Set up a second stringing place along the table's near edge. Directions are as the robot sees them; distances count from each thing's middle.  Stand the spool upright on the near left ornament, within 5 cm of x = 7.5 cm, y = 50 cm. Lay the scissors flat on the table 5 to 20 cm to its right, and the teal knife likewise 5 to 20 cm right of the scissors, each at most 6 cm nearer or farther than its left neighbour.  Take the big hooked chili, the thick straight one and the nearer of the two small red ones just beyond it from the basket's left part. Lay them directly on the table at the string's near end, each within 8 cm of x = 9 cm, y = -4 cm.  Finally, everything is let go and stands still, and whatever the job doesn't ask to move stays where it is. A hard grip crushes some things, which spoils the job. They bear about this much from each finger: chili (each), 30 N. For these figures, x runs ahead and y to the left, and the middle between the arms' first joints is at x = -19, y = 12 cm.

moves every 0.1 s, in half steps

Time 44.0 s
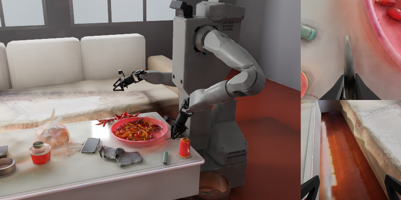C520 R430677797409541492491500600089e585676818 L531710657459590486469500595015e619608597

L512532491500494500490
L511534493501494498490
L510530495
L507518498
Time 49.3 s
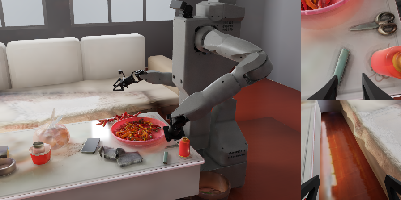C520 R430677797409541492491500600089e585676818 L525696621491583555598498518033e622591594

L471514457491534501500
L477508475495522502500
L481512482496518500500
L488516485496520500500e482540504
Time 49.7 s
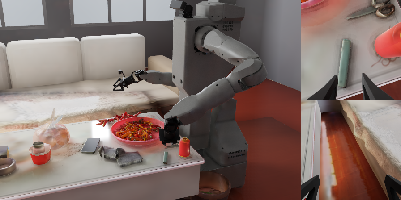C520 R430677797409541492491500600089e585676818 L522698615501585552600498501033e617598593

L485518482494520500500e481540506
L491516490497516501500e485534505
L506528507499510497500
L510524512
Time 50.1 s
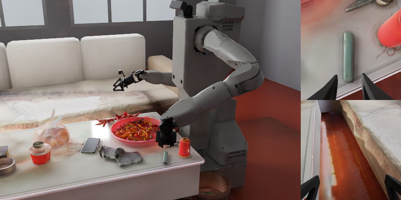C520 R430677797409541492491500600089e585676818 L520701614504587550600499492033e614603594

L502516507
L500514506
L500514506
L500510504
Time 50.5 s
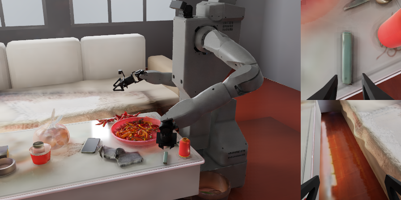C520 R430677797409541492491500600089e585676818 L520703614505587550600499492033e614604594

L500506504
hold
hold
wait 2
L495526513500500500511
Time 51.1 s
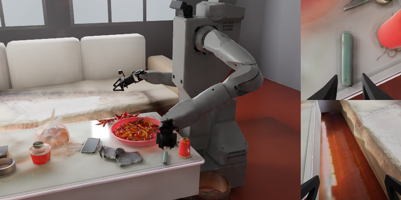C520 R430677797409541492491500600089e585676818 L520703615505587550600499492033e614605594

L492546523500500500511
L495542524503500499506
L499538525
L496532516
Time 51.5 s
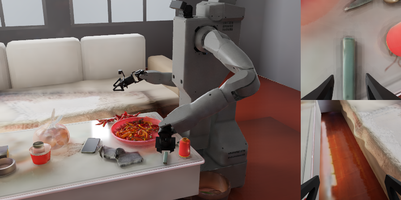C520 R430677797409541492491500600089e585676818 L519712619505586550600499492044e611611596

L497530509
L498526512
L501518509
L500514511
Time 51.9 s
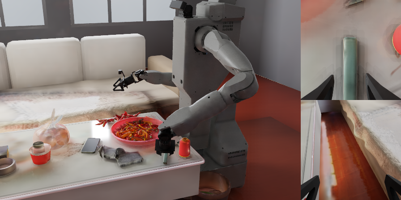C520 R430677797409541492491500600089e585676818 L519716621505586550600499492044e610613597

L500514504
L500514504
L502516507
L501516509
